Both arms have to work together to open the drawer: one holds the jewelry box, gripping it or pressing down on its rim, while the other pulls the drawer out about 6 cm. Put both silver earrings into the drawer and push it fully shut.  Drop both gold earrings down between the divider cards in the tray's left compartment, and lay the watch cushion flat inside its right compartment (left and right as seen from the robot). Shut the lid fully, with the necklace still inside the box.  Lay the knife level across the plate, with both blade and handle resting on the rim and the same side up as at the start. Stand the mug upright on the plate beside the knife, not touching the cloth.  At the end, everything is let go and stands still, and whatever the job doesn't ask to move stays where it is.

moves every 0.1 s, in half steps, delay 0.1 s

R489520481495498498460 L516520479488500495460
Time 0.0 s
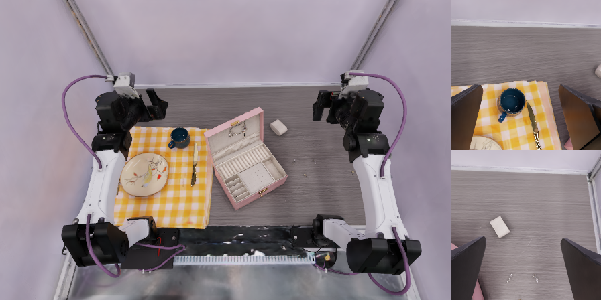C560 R582656384495532595600500505081 L438661391527525593595475480081

R474542461489494496460 L532542456479500488460
R451568432482490495460 L554562424467500483460
R434578410481486494477 L574570401463502480460
R428582397481486494481 L584568390464502486460
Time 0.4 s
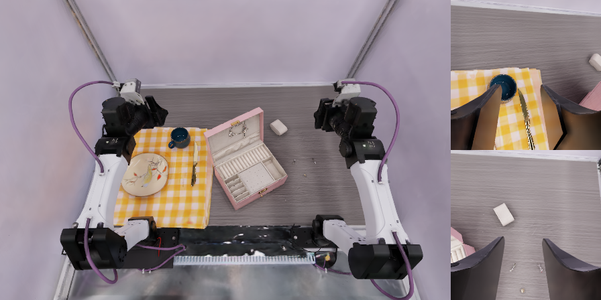C560 R574667375489541591599499513030 L447670381533536587592466480017

R428588395481488494492 L586570389467502492473
R429592397480490496500 L587576395469504504494
R431596400479492497500 L584580403471504514500
R430596403479494499500 L588580410478510528500
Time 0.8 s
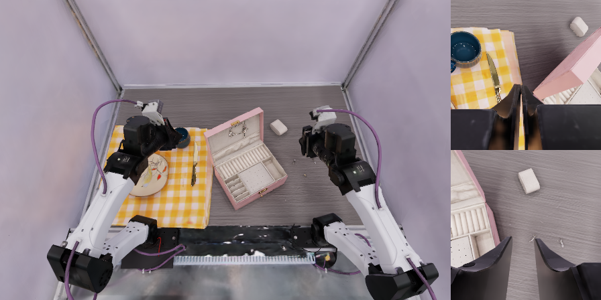C560 R559681357478550584596498527026 L466680363541549577590465474000

R429594405480494501500 L590578416484512539500
R425594405480492501500 L596576418488520548500
R424590408483492502500 L598576423491524555500
R430582416485492501500 L592566433495524554500
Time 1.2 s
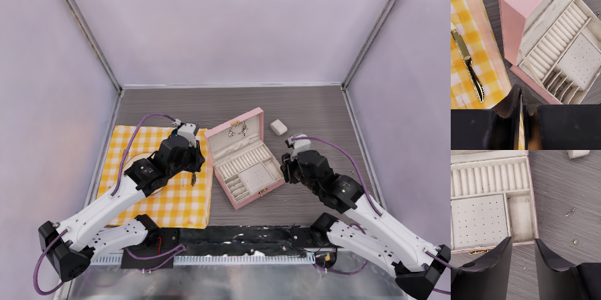C560 R543697340465559573590500543026 L485694346543566562589484456000

R436572424487492500500 L588546444499522547500
R456558446488494495500 L573516462502516530500
R467548460492494493500 L562494476505512515500
R487526482 L533484495505502506500
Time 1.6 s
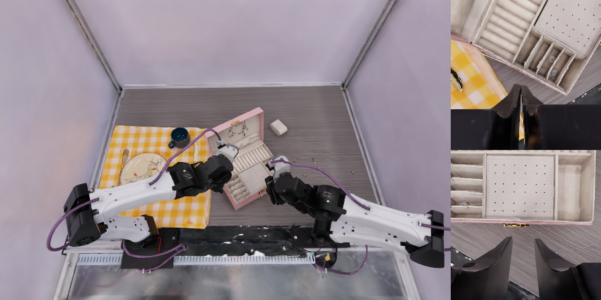C560 R535707329462567564586500552026 L498702337538575553583498444000

R496510495 L513482505506498504500
R498494505504506505500 L503480510507494501500
R499492507504506505500 L501478511506494499500
R498492505504506505500 L503478510506494499500
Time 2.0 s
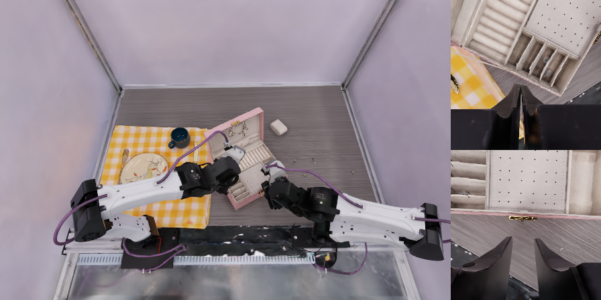C560 R535709329462568563586500552026 L499702337537576554583500444000

R498492505504506505500 L503478510505494497500
R498492505504504505500 L504482509505496497500
R497492504 L501490506
R497494504
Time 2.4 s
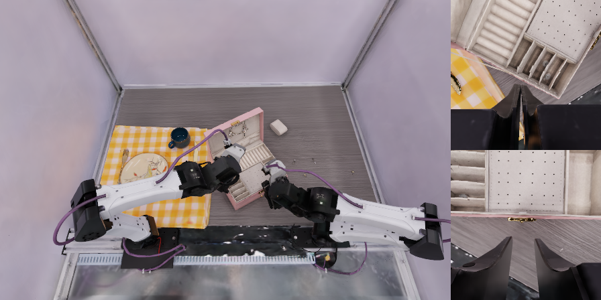C560 R535708329463566565587500550026 L499700338537574556584500445000

hold
hold
hold
hold
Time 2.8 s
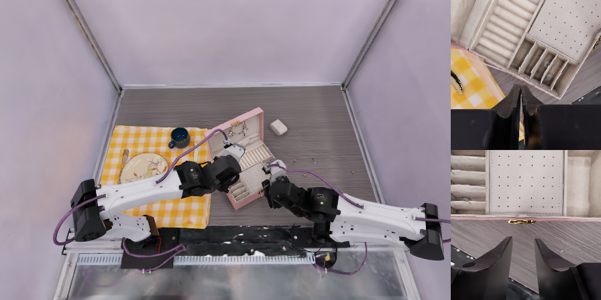C560 R534708330462565566587501549026 L499699338536574557584500446000

R488516503503502505500 L511516504500502496500
R477530507504504513500 L521532506503504492500
R473562504503504512500 L518552505501504493500
R475580503503504510500 L509574500
R478576504501502506500 L500570496498504501500
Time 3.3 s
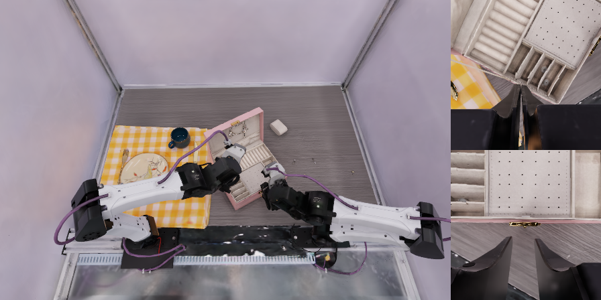C560 R533716329461564567587502549026 L500704339538573557584499446000

R481568507501500502500 L500556496498504501500
R481542511 L501540497
R483526515503500505500 L501536497
R482516518503500505500 L496540495498504501500
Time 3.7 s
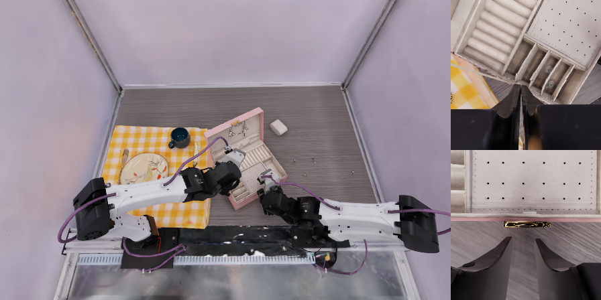C560 R532727329463565566587501549026 L500709338538573557584499446000

R483516520 L492544493497504504500
R494522519499498498500 L493538495497504504500
R502528517497498495500 L495530494497504504500
R502520513497498495500 L496524495
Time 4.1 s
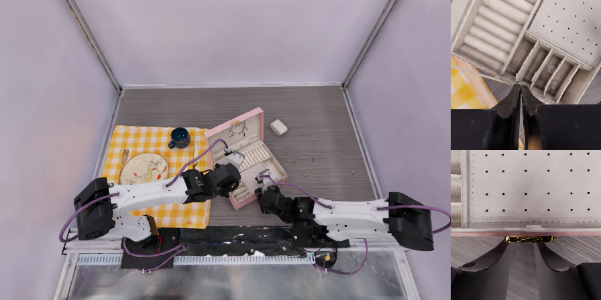C560 R531731332464565567588500547026 L500712338537573557584500446000

R498514505498496496500 L496520495
R496506502 L496520495
R497504499 L495522494
R501506497496496497500 L495520494
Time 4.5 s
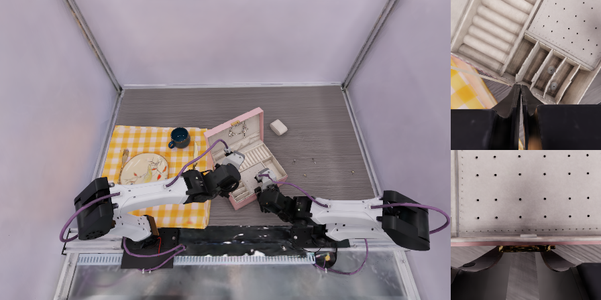C560 R531731333464564567588500547026 L500713338537573557584500445000

R501506497496496497500 L497514495
R502506499496496497500 L497512495
R502506499 L497512495
R502504499 L497512495
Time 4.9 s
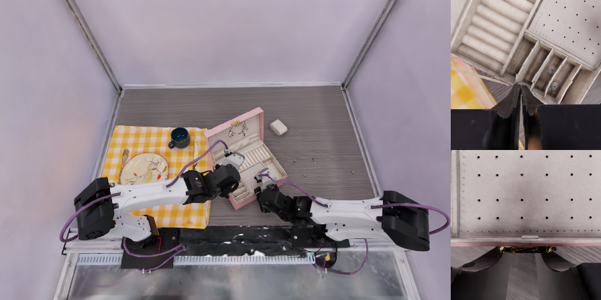C560 R531731333464566566588500548026 L500713338538573557583500445000

R501504497 L497512495
L496512493
L496512493
L496512493
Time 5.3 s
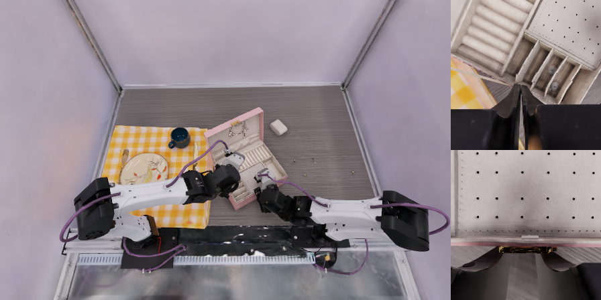C560 R531732333464566566587500549026 L500713338538573557583500445000

L496512495
R500498500500500500474 L496512495
R500498500500500500474 L496512495
R501500502500500500485 L496512493
R496498497499500503494 L496512493
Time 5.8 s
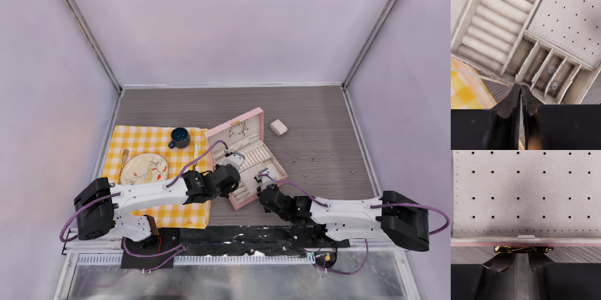C560 R531732333465566566588499548007 L500713338538573557583500445000

R496498497499500503494 L496512493
R496498497499500503494 L496512493
L496512493
L496512493
L495512494
L496512495
R515504486497504499494 L495512494
R533508473497510495494 L496512493
R542508459497510495494 L496512493
R547508455501510493494 L496512493
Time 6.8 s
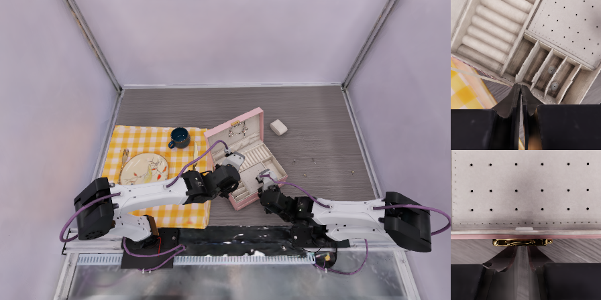C560 R533732330465566566588500547007 L500713338538573557583500445000

R547508455501510493494 L495512494
R546506457502510495494 L496512493
R533504459503504496494 L496512495
R521500461502498499494 L495512494
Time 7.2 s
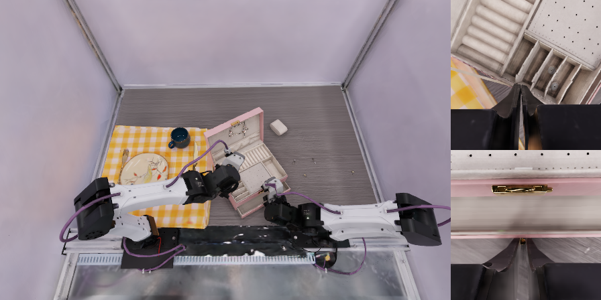C560 R537732323465566566588500547007 L500713338538573557583500445000

R513500476 L495512494
R507500488 L496512493
R504500494 L496512493
R503500496 L496512493
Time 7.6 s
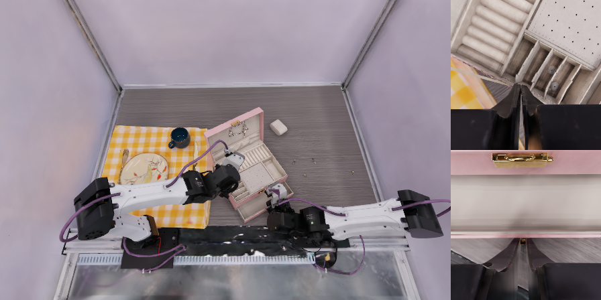C560 R538732320464566566588500547007 L500713338538573557583500445000

R503500496 L496512493
L496512493
L496512495
L496512495
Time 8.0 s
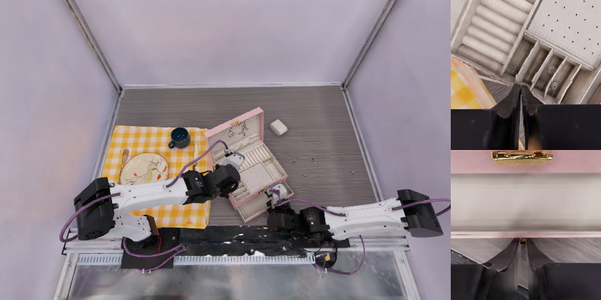C560 R539732320464566566588500547007 L500713338538573557583500445000

L496512495
L496512493
L496512493
R500498500501498497514 L496512493
R500498500501498497510 L496512493
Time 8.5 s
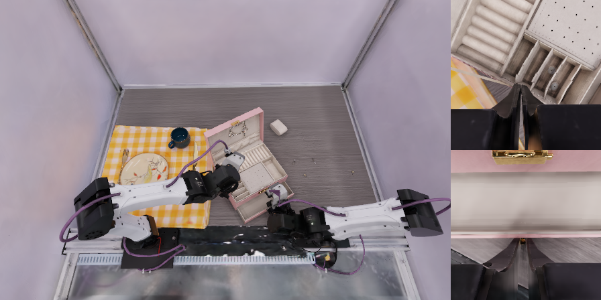C560 R539732319464566566588500547007 L500713338538573557583500445000

R500498500502500499509 L496512493
R502498504 L496512493
R503496505 L496512495
R501496506 L496512495
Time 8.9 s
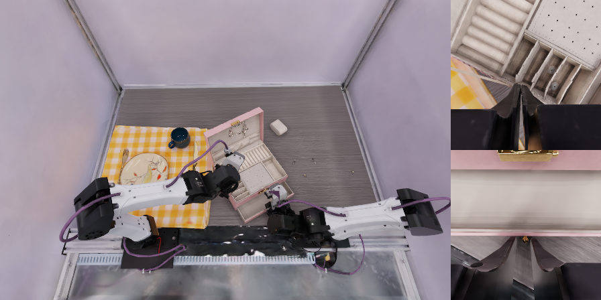C560 R538732319463566565587500549017 L500713338538573557583500445000

R526482498502504490500 L495512494
R552468492504506480500 L496512493
R541430489502500481500 L496512493
R526402489500494487500 L496512493
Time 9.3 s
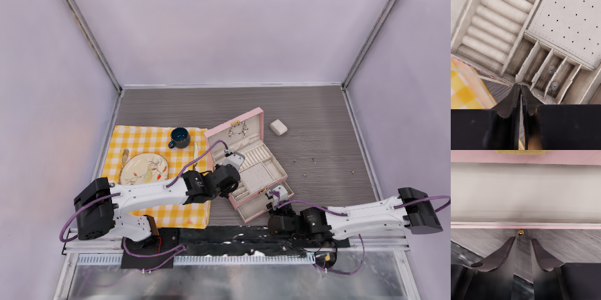C560 R541728317466568564587497550017 L500713338538573557583500445000

R520402519498496492513 L496512493
R525416541493496495513 L496512493
R540446563492502493510 L496512495
R541462569490502494500 L496512495
